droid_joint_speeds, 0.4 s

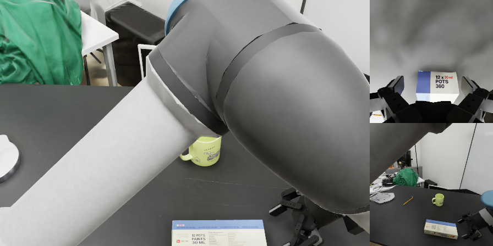R joints -246 -39 91 -106 -77 17, 384 -389 38, -4 61 -79, -100 -6 0, 85. Camera -76 -201 821, 71 3 -70, 4 -100 0

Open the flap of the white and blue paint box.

[0.00, 0.00, 0.01, -0.02, 0.00, 0.00, 0.00]
